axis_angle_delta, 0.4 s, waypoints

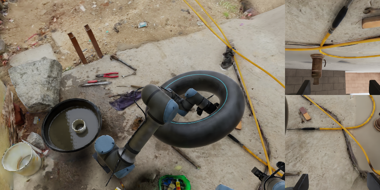R 379 -385 557, 50 -1 -87, 0 -100 1, 88. L 726 -60 209, 29 -85 -44, 95 32 -1, 88. Camera -149 -153 1523, 39 40 -83, 72 -70 0

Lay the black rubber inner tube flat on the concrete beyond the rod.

left position: -1.6 -1.5 -1.7; rotation: 0.69 0.18 -0.70 3.3; gripper: 8.8
